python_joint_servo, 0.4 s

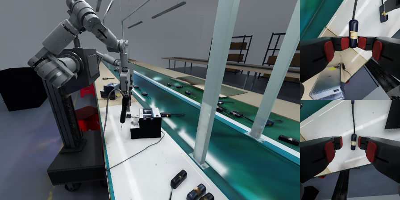R joints 40 93 -26 -88 -46 -66 -102, 348 -149 87, 1 7 -100, -9 -99 -7, 75. L joints -152 -101 141 -101 -67 123 -62, 326 98 119, -7 -20 -98, -55 -81 20, 3. Camera 408 -1085 527, 11 92 -38, 99 -12 0
right.servo_j([0.690, 1.620, -0.453, -1.541, -0.802, -1.144, -1.783])
right.gripper.move(0.075)
left.servo_j([-2.646, -1.762, 2.466, -1.769, -1.162, 2.148, -1.090])
left.gripper.move(0.003)

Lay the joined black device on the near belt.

right.servo_j([0.610, 1.691, -0.522, -1.542, -0.863, -1.092, -1.748])
right.gripper.move(0.106)
left.servo_j([-2.640, -1.768, 2.469, -1.770, -1.164, 2.144, -1.089])
left.gripper.move(0.000)
